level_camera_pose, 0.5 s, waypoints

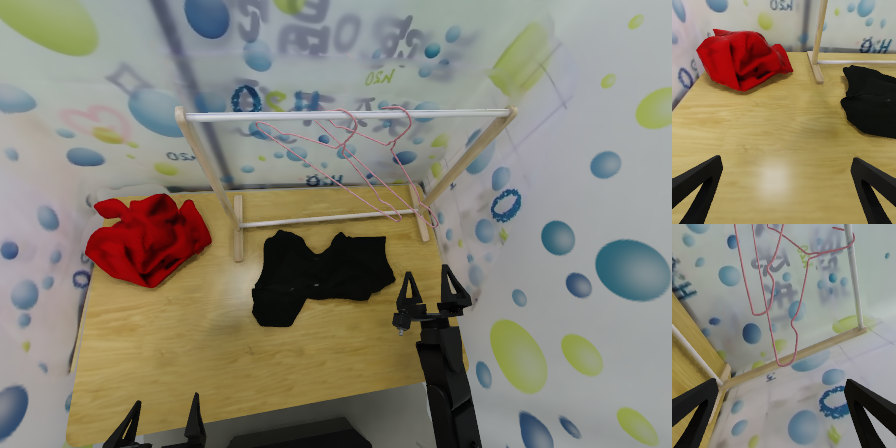R 281 559 146, -10 -12 99, 38 -92 -7, 99. L -226 660 -99, -9 36 93, 99 -3 11, 100. Base. Camera 794, 13 90 41, 99 -15 0
R570640287490488599538408493099 L444665225491536593599497511100 B500500500

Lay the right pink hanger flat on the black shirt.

R577638296485491599513401493099
